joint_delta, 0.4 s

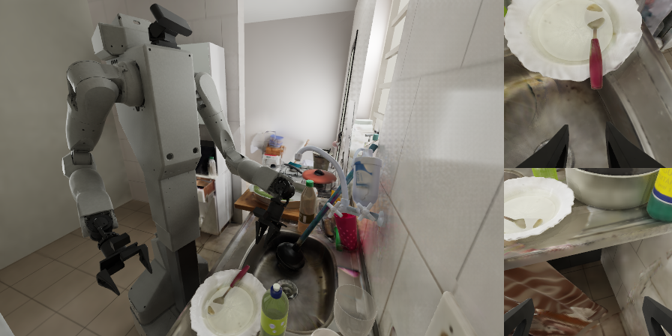R joints 44 -7 -12 118 -8 -13 12, 334 -319 92, 88 7 -47, 8 -100 0, 89. L joints 12 17 -22 -88 -28 18 78, 533 28 109, 2 -67 -74, -100 -2 -1, 30. Torso joints -57. Base. Head 24 58. Camera 882 -437 601, -61 72 -34, 76 65 0

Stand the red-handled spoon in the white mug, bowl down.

L500469477549488478464502 E500501
